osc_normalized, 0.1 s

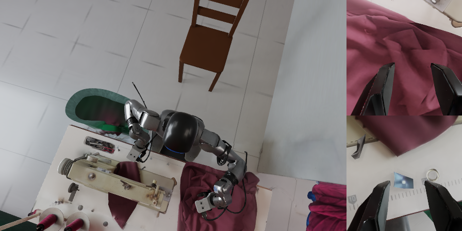R 155 -183 36, 50 -13 -86, -23 -97 2, 37. L 269 193 113, 29 -43 -86, -82 -57 1, 40. Camera 146 16 1201, -22 -7 -97, -30 95 0

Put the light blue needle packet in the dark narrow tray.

[-0.002, 0.002, 0.002, 0.000, 0.000, 0.000, 0.09, 0.000, 0.000, 0.000, 0.000, 0.000, 0.000, 0.01]
